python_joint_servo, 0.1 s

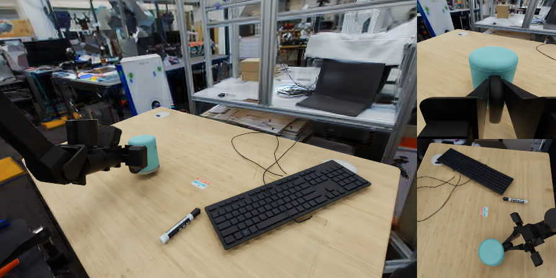R joints 24 126 51 51 0 0, 475 211 111, 84 38 -39, 41 -91 0, 15. Camera 212 -351 430, 66 59 -47, 63 -77 -9
arm.servo_j([0.417, 2.198, 0.899, 0.896, -0.003, -0.003])
arm.gripper.move(0.015)

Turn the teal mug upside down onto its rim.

arm.servo_j([0.420, 2.238, 0.900, 0.979, 0.001, -0.004])
arm.gripper.move(0.000)
